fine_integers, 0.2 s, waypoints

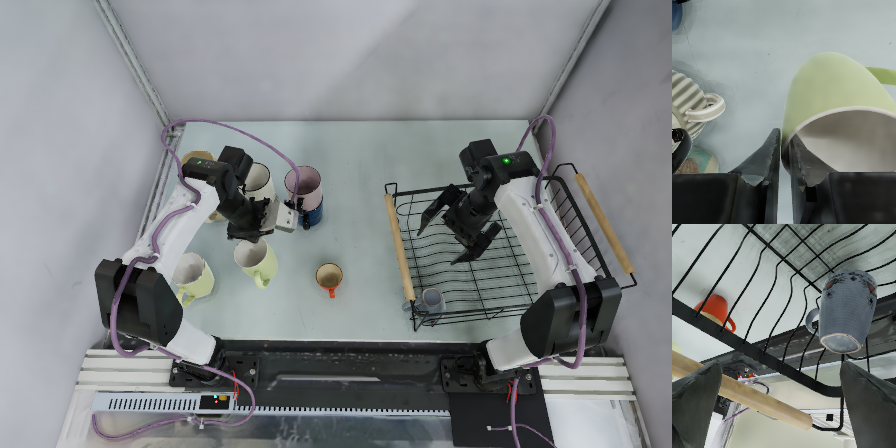R 230 -190 197, 5 23 -97, -64 -74 -21, 84. L 265 212 157, 1 -37 -93, -100 7 -4, 5. Camera -174 -3 966, 51 4 -86, 2 -100 -3
23031,-18975,19676,-27262,10033,416,8395,26465,21193,15663,19418,-20991,4105,485

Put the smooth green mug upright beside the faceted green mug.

19407,-19766,17244,-28539,10949,2600,8460,24772,23554,14895,18744,-22122,2175,0
